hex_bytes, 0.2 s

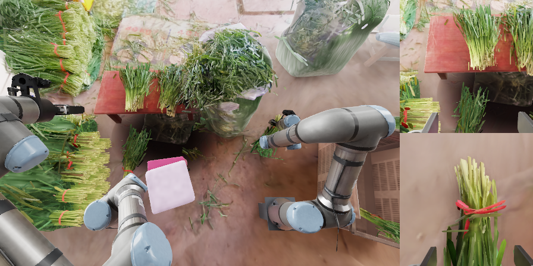R 566 1125 483, 18 94 29, 85 -1 -52, 88. L -481 558 312, 0 87 50, 100 0 -1, 88. Camera 1229, 0 93 36, 100 0 0

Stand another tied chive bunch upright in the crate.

7E780488E80D8C27EF000800800800800800800000
